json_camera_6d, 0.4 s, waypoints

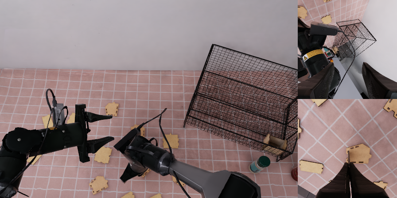R -31 231 875, 0 47 88, 70 -63 34, 2. L -110 77 699, 78 -10 62, -5 -99 -10, 50. Camera 939, 1 -47 -88
{"right": {"position": [-0.031, 0.231, 0.875], "rotation": [-0.711, -0.623, 0.327, 0.703, -0.627, 0.335], "gripper": 0.002}, "left": {"position": [-0.110, 0.077, 0.699], "rotation": [-0.623, -0.046, 0.781, -0.053, -0.993, -0.101], "gripper": 0.050}}

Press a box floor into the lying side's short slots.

{"right": {"position": [-0.022, 0.242, 0.887], "rotation": [-0.703, -0.610, 0.366, 0.711, -0.623, 0.327], "gripper": 0.000}, "left": {"position": [-0.110, 0.077, 0.699], "rotation": [-0.624, -0.048, 0.780, -0.052, -0.993, -0.103], "gripper": 0.051}}
